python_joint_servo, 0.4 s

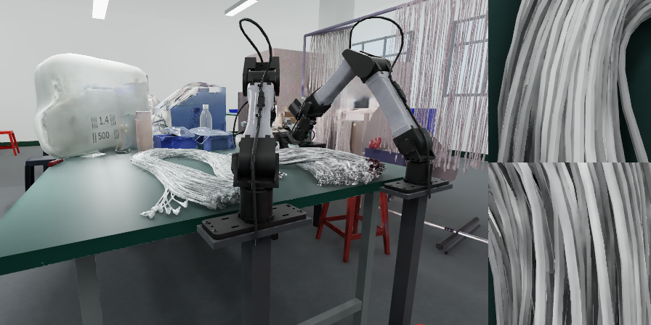R joints 3 125 83 -11 3 8, 541 -240 26, 61 -2 -80, -10 -99 -5, 94. L joints -34 143 114 -21 -13 -33, 541 -60 26, 63 -17 -75, -1 -98 21, 94. Camera -438 527 229, 86 -47 -20, -48 -88 0
right.servo_j([0.055, 2.175, 1.454, -0.193, 0.048, 0.146])
right.gripper.move(0.094)
left.servo_j([-0.595, 2.501, 1.991, -0.365, -0.221, -0.583])
left.gripper.move(0.094)

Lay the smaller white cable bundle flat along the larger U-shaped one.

right.servo_j([0.048, 2.207, 1.451, -0.154, 0.035, 0.137])
left.servo_j([-0.595, 2.534, 2.007, -0.342, -0.220, -0.583])
